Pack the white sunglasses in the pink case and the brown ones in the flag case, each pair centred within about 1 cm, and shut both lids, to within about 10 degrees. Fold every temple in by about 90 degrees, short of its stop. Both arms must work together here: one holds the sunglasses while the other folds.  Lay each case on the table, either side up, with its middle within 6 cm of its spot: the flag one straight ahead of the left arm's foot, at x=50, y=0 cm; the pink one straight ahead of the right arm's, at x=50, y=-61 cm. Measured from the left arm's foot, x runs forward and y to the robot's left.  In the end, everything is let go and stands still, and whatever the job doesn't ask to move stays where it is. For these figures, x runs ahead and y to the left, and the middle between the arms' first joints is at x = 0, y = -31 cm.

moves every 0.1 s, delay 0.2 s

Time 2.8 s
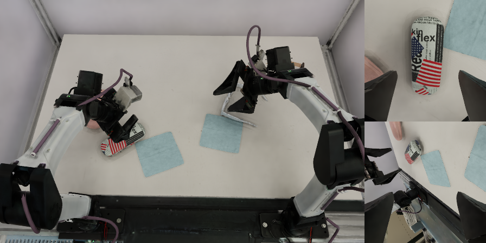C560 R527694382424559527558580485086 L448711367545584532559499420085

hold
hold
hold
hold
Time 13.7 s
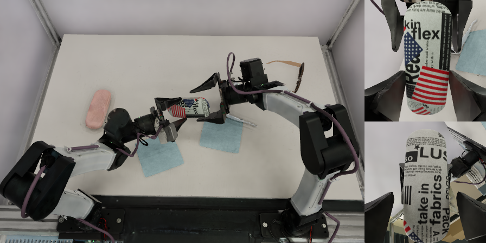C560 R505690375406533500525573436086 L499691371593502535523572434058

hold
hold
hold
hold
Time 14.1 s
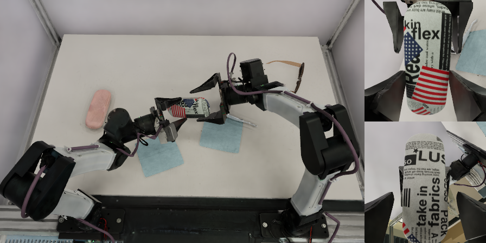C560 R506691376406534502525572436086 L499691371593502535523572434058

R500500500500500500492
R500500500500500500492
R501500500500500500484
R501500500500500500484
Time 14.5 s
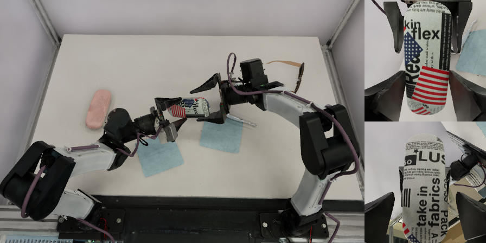C560 R506691376406535502525572436081 L499691371593502535523572434058

R500500500500500500484
R500500500500500500484
R501500502505496497484 L498499499494505503490
R502499504511491495484 L497498498488509505490
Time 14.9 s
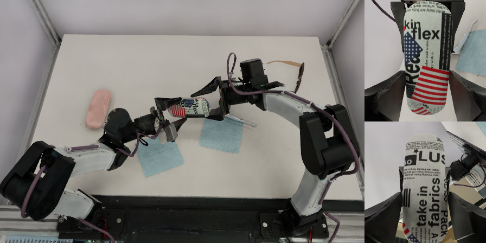C560 R506691376406535502525572436061 L499691371593502536523572435058

R502498506516487492492 L497497496483513508490
R501500506518484491492 L495498494479515509490
R502509503518483490492 L495506491475516510490
R503514500518482489490 L496510489472517511490
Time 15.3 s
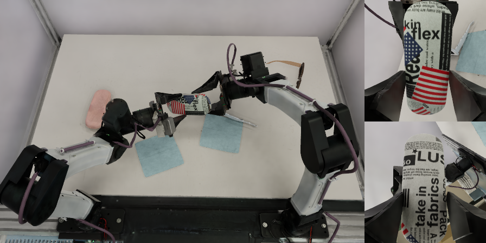C560 R506689377407538502530577443058 L498688372595505531518570431058

R502514499519481489490 L495510488472517511490
R502512500520481489490 L495508489472517511490
R501512501520481489490 L495509490472517511490
R500512499519481488490 L494509489472517511490
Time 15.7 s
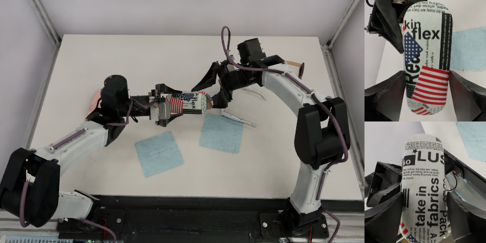C560 R507687380412547498545582465058 L497685372597520513500556417058

R499513496512484491490 L495511488478513508490
R497513492506488494490 L495512486484509505490
R496514489500491496490 L494514485489505503490
R495512491497494498490 L495512488492504501490
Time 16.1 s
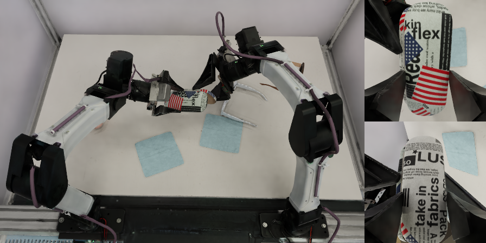C560 R508687383417556498555582488058 L497684373596529496484539409058

R496510494496496499490 L496509492494503501490
R496508496495497500490 L496508494495502500490
R497507497495498500490 L497506495495502500490
R498503498496499500490 L498504496497501500490
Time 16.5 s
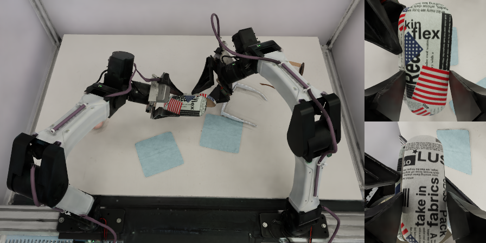C560 R508689381418558496558581492058 L496686371595530493482535408058

L500501497
L501499498
hold
hold
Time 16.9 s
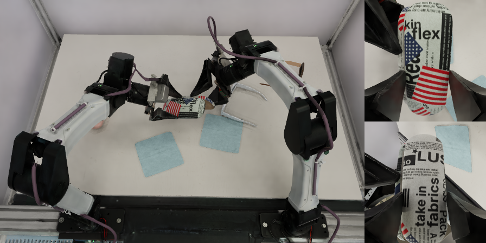C560 R507691380419558492559580490058 L495687370595531491481531407058

hold
R500499502
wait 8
R500499501501500501528
R500499501501500501528
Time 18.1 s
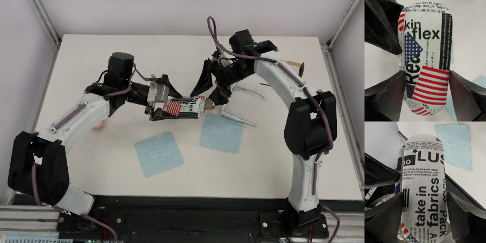C560 R507691379419558491559580490058 L495687370595530490481531407058

R500499501501500501523
hold
hold
hold
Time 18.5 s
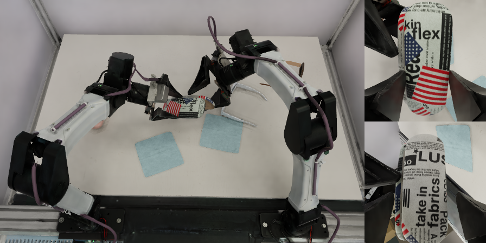C560 R507690380419557491558581490084 L496687370595530490481531407058

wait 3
R504499509
R508498519
R511496528 L497498499494496497490
R515498532 L495495499487491494490
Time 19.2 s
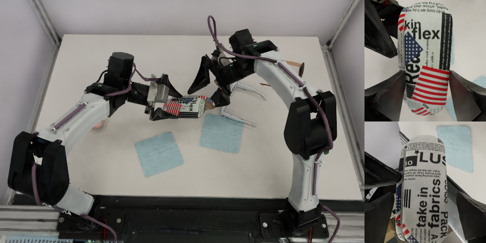C560 R507690381418557492558581491084 L496687370595530490481531407058

R528505525499502493500 L494492498483489493490
R537509517500504488500 L492488500482487492490
R540511508500505486500 L494485503485489492490
R544512510503506483500 L494488503484489492490
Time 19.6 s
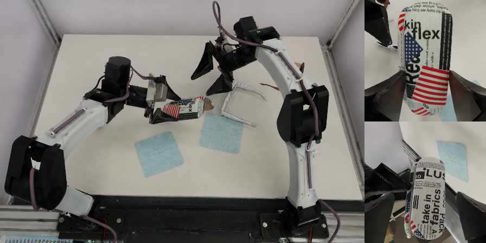C560 R509688392418556495557582493084 L495688369596527493487524404058

R547514513505507481500 L494490504483489492490
R545513513505507481500 L494492505484489492490
R547513515506507480500 L495493508484488492490
R549511516507508479500 L496494512485487492490
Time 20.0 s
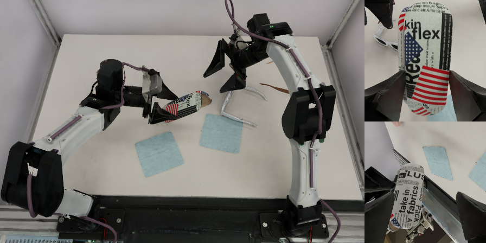C560 R522691397425566502565575489084 L493685369598520501499508400058

R546510515507507480500 L497496514486487493490
R548511515506508479500 L497499520485486493490
R550510516507508479500 L497504524484485493490
R547508515507507480500 L498508526484485493490
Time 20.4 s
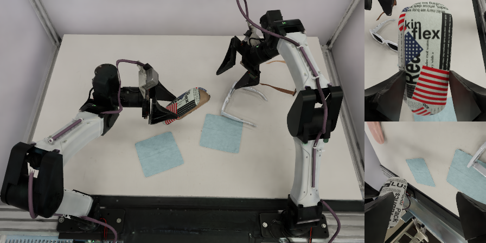C560 R532694402434574511573567487084 L493684369599514505506495400058

R550508516507508479500 L498512528483484493490
R552507518508508478500 L498512530482483493490
R549506518508507479500 L498509529484484493490
R551506520508508479500 L497510531484483493490
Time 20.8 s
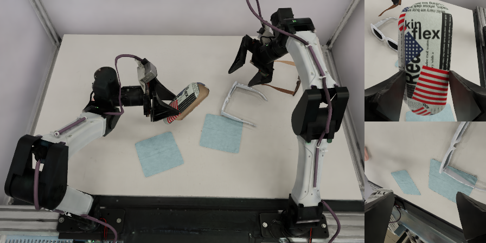C560 R545697407448583519582555483084 L494685372599510513515478404058

R553506522509508478500 L497511531483483493490
R550507521508508479500 L496511530484483493490
R552508523509508479500 L496512531484482493490
R554509524509509478500 L496511531484482493490
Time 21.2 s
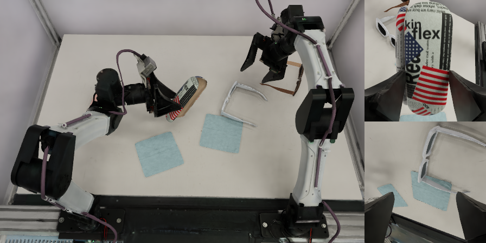C560 R557699411463589528588543479084 L494688378597507522523463410058

R551508523508508479500 L496511530485483493490
R554509523508509478500 L496511531484483493490
R555511523507509478500 L497511531484482492490
R553511523507509479500 L497509530485483493490
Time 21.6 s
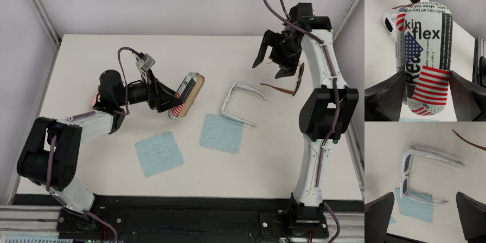C560 R568701417478591536591532475084 L495691383595507531530449420058

R555513523506510478500 L497507532486483492490
R557514523506510477500 L498506532486483492490
R554513522506510478500 L499504531487484492490
R556513522506510478500 L499502532487483492490
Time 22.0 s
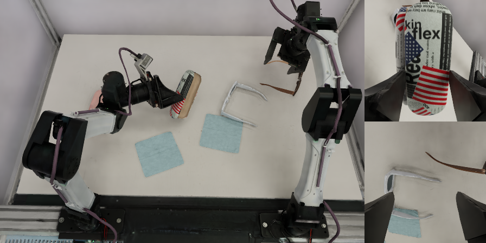C560 R580703423493590543593522470084 L495695387591509541536435433058

R557513522506511477500 L500499534488483491490
R555514519505510478500 L500498534489484492490
R543514513502508482500 L501501535487483491490
R530511507500506487500 L501504535485482491490
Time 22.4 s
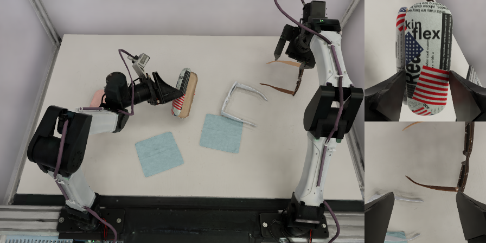C560 R592704429510586550592510463084 L494699393586512550540424449058

R521508503499504490500 L502509533482480490490
R516505501499503492500 L501514530480480489490
R515503501500503492500 L500519525478479489490
R514503501500503493500 L498522521478479489490
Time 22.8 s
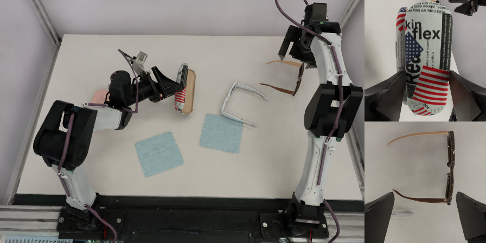C560 R597707431517585550592505460084 L495701398581514558540416464058

R513503501500503494500 L498524518478479490490
R510504499499502495500 L497524514480480490490
R506505498498501497500 L496523511483483493490
R504505497 L495523509488487495490
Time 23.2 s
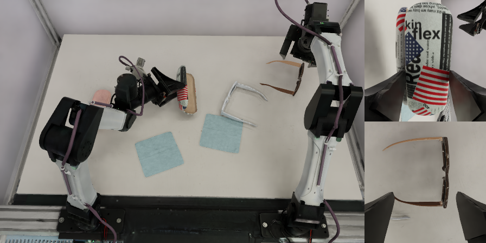C560 R600706432522583551591501459084 L496707402572521567536407491058

R501504498 L495523507493490497490
R500502498 L496522506496493499490
L497519505498494499490
R498500499 L498513506501495499490
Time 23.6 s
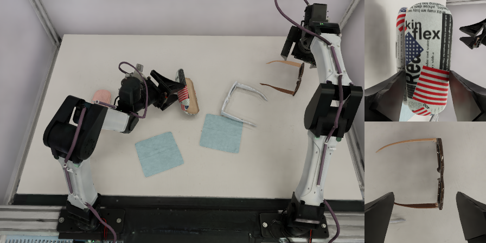C560 R602708432525583550591498458084 L495712403566526570532405506058

R498500499 L498509506503496499490
R498500499 L498509506503496499490
R498500499 L498508505502496499490
R498500499 L498505505502496499490
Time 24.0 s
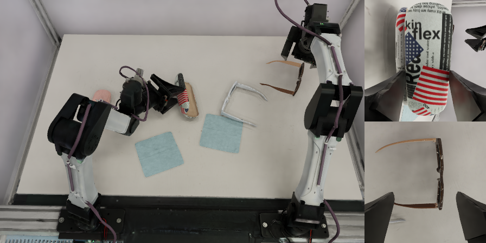C560 R602708432525583550591498458084 L495716403565528570532406508058

L498502506503496499490
R498500499 L498501506503496499490
L498502505502496499490
L499502504501497500490
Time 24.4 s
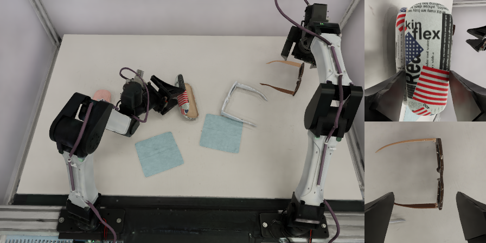C560 R602708432525583550591498458084 L495718403565528571532406508058

L499501503
L500499502
hold
hold
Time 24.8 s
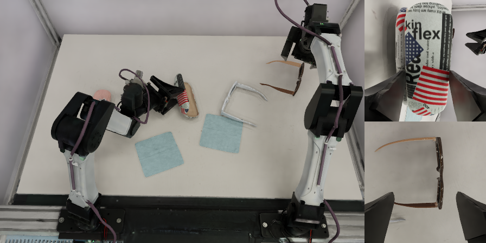C560 R602708432525583549591498458084 L495718404563527573531405508058

hold
hold
R504507496501501501492 L501500500500501500516
R508515491501501501492 L501500500500501500516
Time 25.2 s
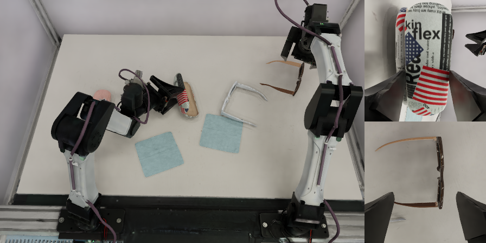C560 R601708432524584549591498458084 L494718405563527573531405508058

R513522487502501502484 L501500500500500500514
R517511489506501501484
R520493496512501500484 L492499499
R519484502516500499484 L484498496
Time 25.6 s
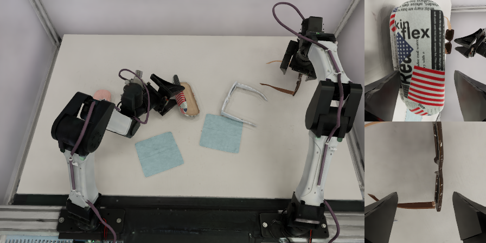C560 R602722425522589540591496458070 L494718405563527573531405508073

R513484509516500498484 L477497494
R507491512514499498484 L471496492
R504497515512499498484 L468490493
R502501514510498498485 L470483493504501499500
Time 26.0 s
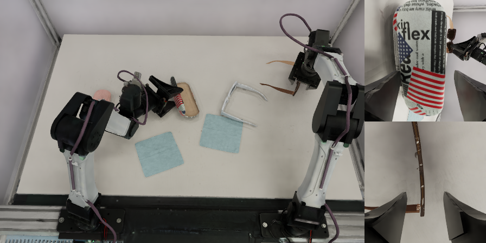C560 R607727421522588542590499456047 L492720403563529573531406510073

R502495513509499498490 L478468494504502499500
R503490512508499498500 L485458493504503500500
R502487511507499498500 L490451494503503501500
R502488509506499498500 L493463494502503501500
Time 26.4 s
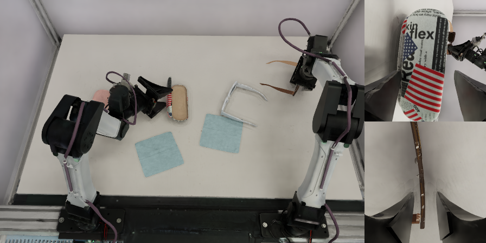C560 R607731422522586546590501456030 L484717403562528574530405511073

R502489507505499498500 L502478496501504503500
R502489506505499498500 L508490499501505505500
R501489505504499498500 L512493499501505506500
R501490504503499499500 L513489499503505506500
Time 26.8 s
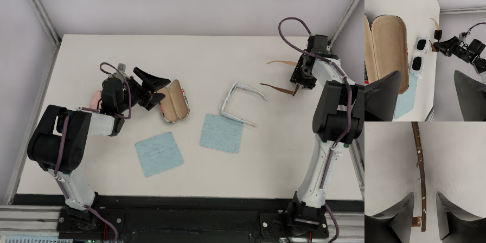C560 R607731423522585548590501456030 L483705402563523574529404505073

R501489503503500499500 L513489498504505505500
R501489503 L510489498503504505500
R500490502 L507488500504503505500
R500493501 L507487501504503504500
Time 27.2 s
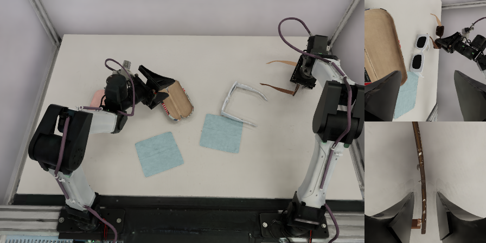C560 R608731424522584549590501457030 L486704402565524572532405503073

R501498500 L507486500504503504500
R501502499 L507486500504503504500
R500504499 L505488500503502503500
R500504499 L502489500503501503500
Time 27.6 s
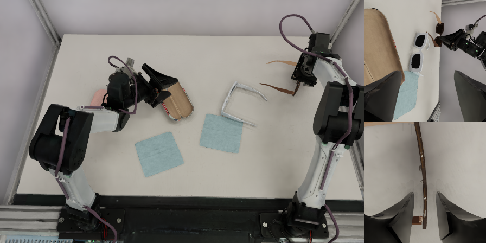C560 R608727425523583551590502457030 L489703402567524570534406499073

R500504499 L500490500502501502500
R500503499 L499491500
R500503499 L499491500
R500503499 L499490500
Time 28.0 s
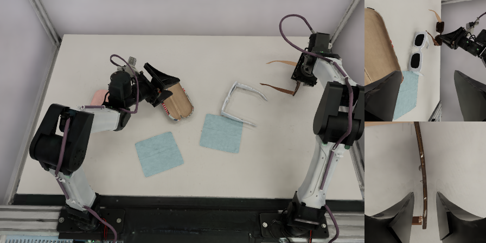C560 R608727425523583551590502457030 L490702402568524570535406498073

R501503499 L499491500
R500503499 L499493500
R500503499 L500497500
R500503499 L500502500
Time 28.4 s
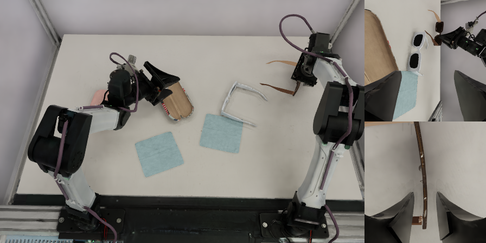C560 R608727425523583551590502457030 L490700402568523570536407496073

R501503499 L500503499
R501503499
R500503499
R500503499
